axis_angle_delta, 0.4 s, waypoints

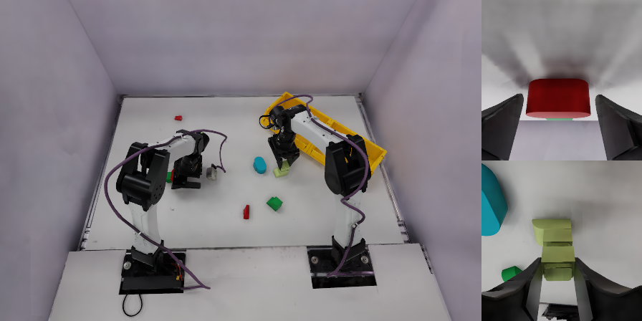R 345 -149 62, 4 2 -100, 28 -96 0, 31. L 318 264 19, -1 27 -96, -100 -2 0, 84. Camera -159 38 931, 51 -2 -86, -2 -100 1

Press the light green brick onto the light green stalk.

right position: 0.1 0.1 0.5; rotation: 0.34 -0.94 0.00 1.2; gripper: 0.0
left gripper: 8.4
